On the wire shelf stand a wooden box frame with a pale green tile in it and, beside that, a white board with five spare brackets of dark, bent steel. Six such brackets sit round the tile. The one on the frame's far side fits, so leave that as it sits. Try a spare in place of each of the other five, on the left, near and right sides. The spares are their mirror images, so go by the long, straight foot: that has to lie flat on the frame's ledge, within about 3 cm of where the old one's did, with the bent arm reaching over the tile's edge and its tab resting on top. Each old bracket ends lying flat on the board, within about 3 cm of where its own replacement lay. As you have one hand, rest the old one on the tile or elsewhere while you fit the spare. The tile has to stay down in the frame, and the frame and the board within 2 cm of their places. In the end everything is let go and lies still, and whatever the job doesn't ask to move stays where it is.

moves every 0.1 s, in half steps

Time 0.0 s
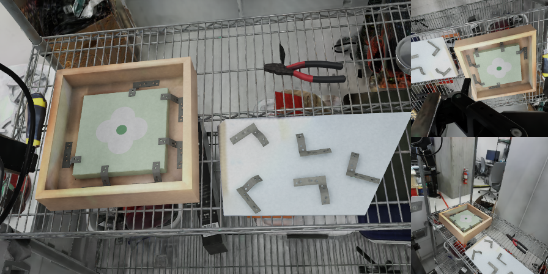C562 R423612303504597522402499520088e440531171

R491526514499512501461
R483552526497522505461
R481552527498522504463
R479564537498526504473
R482570543497532503483
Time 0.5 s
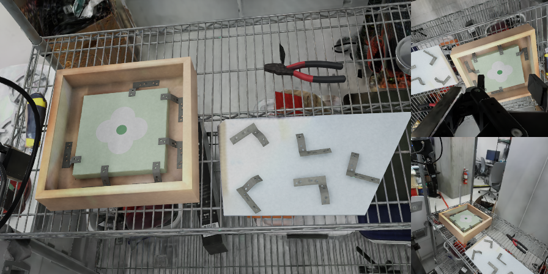C562 R420620306503598520405497530053e439531177

R483566544497534503492
R477572550497536503500
R476574554498536504500
R476570554498536504500
R475574557497536505500
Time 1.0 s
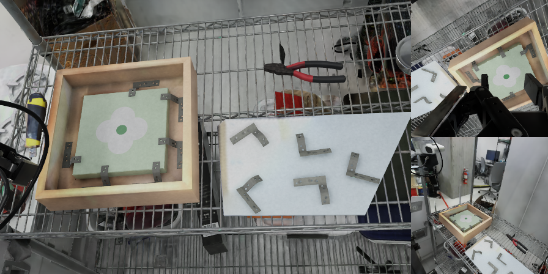C562 R416634312504599516413496549049e439532190

R474574558497538505500
R475570557498536504500
R474574558498536504500
R473578556497538503500
R473574554497536503500
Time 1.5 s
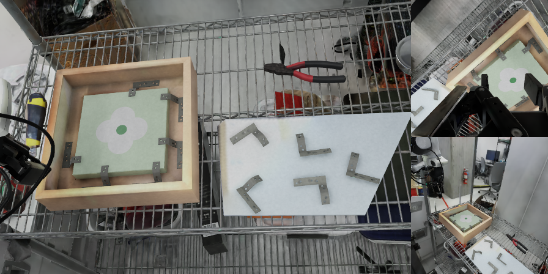C562 R412648319505599512426496568049e440536206

R470576556497538503500
R465578557498538504500
R467574556498536504500
R467578556497536503500
R468580558499538501500
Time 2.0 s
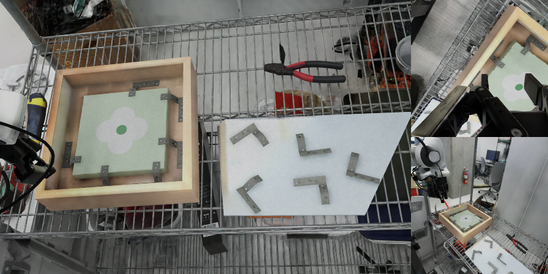C562 R406662326505600508443496582049e440543221

R470576556499536501500
R471578558499538501500
R471580558497538500500
R474576558499536499500
R471580558499536499500
